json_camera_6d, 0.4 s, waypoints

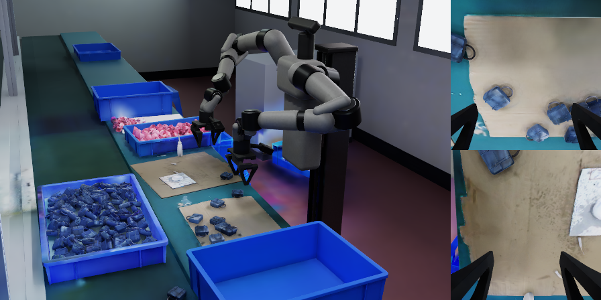R -74 -26 2079, -1 95 33, -86 16 -48, 63. L 53 91 1769, -1 94 33, 35 31 -88, 90. Camera 841, 0 -94 -34
{"right": {"position": [-0.074, -0.026, 2.079], "rotation": [0.508, 0.287, -0.812, -0.861, 0.156, -0.484], "gripper": 0.063}, "left": {"position": [0.053, 0.091, 1.769], "rotation": [0.938, -0.110, 0.329, 0.347, 0.313, -0.884], "gripper": 0.090}}

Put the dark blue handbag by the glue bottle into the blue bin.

{"right": {"position": [-0.056, -0.008, 2.078], "rotation": [0.826, 0.160, -0.540, -0.561, 0.318, -0.764], "gripper": 0.064}, "left": {"position": [0.052, 0.090, 1.768], "rotation": [0.938, -0.110, 0.329, 0.347, 0.313, -0.884], "gripper": 0.089}}
